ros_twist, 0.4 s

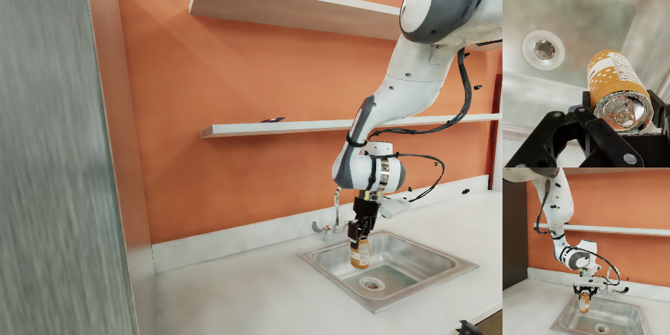R 547 -175 206, 16 5 -99, -28 96 0, 58. Camera -46 429 591, 92 -36 -13, -37 -93 -6

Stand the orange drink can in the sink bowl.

twist: {linear: {x: 0.004, y: -0.011, z: -0.116}, angular: {x: 0.00, y: -0.01, z: 0.00}}
gripper: {position: 0.018}
